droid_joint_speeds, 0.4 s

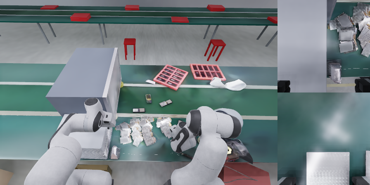R joints -9 23 -3 -158 -32 181 -53, 350 -307 14, -1 -1 -100, 87 49 -1, 64. L joints -1 -37 0 -160 0 121 45, 322 273 302, -3 -1 -100, -1 -100 1, 78. Camera -96 17 1131, 67 0 -74, 1 -100 1

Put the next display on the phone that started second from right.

[-0.04, 0.00, 0.03, 0.00, 0.01, -0.02, -0.01, 0.24, 0.00, 0.00, 0.00, 0.00, 0.00, 0.00, 0.00, 0.00]
